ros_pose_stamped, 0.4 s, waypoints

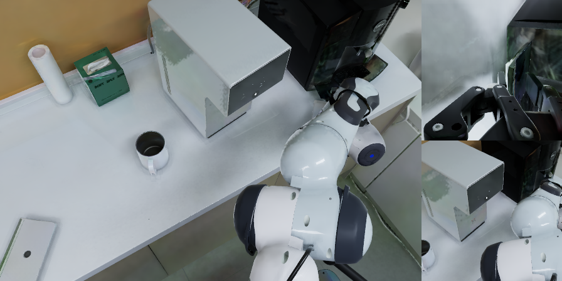R 568 -631 43, 76 -39 -52, 47 -24 85, 27. Camera 155 26 1019, 41 -23 -88, -48 -88 0
pose: {position: {x: 0.5684, y: -0.6314, z: 0.0431}, orientation: {x: 0.745, y: 0.455, z: 0.254, w: 0.416}}
gripper: {position: 0.0273}

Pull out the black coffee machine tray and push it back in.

pose: {position: {x: 0.5635, y: -0.6335, z: 0.0391}, orientation: {x: 0.748, y: 0.454, z: 0.250, w: 0.414}}
gripper: {position: 0.0000}
